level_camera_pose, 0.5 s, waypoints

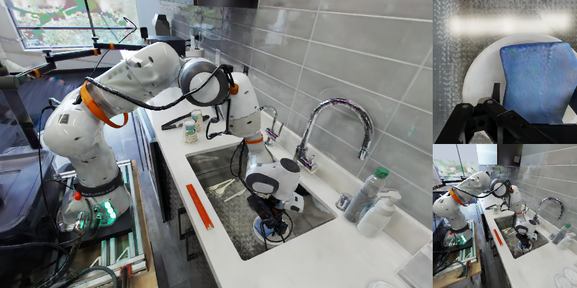R 256 784 537, -2 100 0, -43 -1 90, 77. Camera 811, 3 57 82, 100 -5 0
R564696384498600500457499590077

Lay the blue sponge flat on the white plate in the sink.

R567698384499600500459499591037
